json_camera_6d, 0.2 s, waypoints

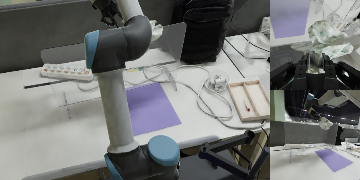R -57 -303 1272, 67 70 25, 72 -69 1, 28. Camera 1140, 0 -69 -72
{"arm": {"position": [-0.057, -0.303, 1.272], "rotation": [-0.182, -0.170, 0.968, 0.721, -0.692, 0.014], "gripper": 0.028}}

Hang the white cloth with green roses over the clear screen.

{"arm": {"position": [-0.057, -0.303, 1.272], "rotation": [-0.183, -0.169, 0.968, 0.722, -0.691, 0.016], "gripper": 0.055}}
